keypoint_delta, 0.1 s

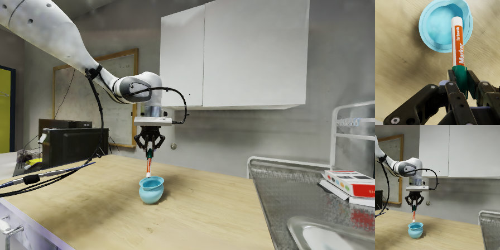R -168 144 548, -4 99 12, -95 -1 -30, 21. Camera 325, 0 1 100, 100 -3 0

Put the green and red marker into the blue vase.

R508501507479500492520500504
